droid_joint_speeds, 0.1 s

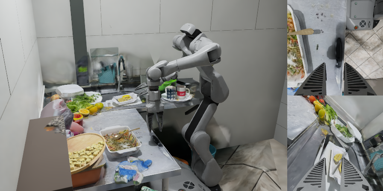R joints -107 -36 -19 -159 -4 -57 -46, 316 -286 80, 81 -32 -48, 7 -77 63, 49. L joints -65 76 132 -114 -1 35 -73, 447 418 94, 1 15 -99, -100 2 -1, 55. Camera 986 1682 810, -33 -88 -34, -94 35 0

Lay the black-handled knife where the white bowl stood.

done
